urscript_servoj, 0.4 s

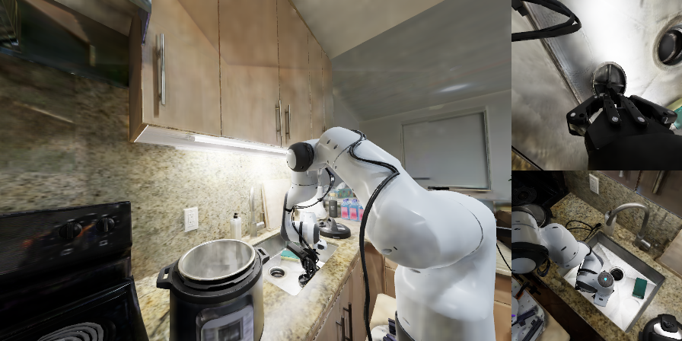R joints -23 45 -12 -122 38 164 45, 402 -347 30, 0 0 -100, 92 -40 0, 4. Camera 33 418 582, 70 -72 2, -72 -70 -3
servoj([-0.4044, 0.7779, -0.2141, -2.1234, 0.6598, 2.8586, 0.7907])
rq_move(243)

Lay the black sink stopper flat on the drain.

servoj([-0.3493, 0.7176, -0.2691, -2.1384, 0.6248, 2.8012, 0.8372])
rq_move(255)
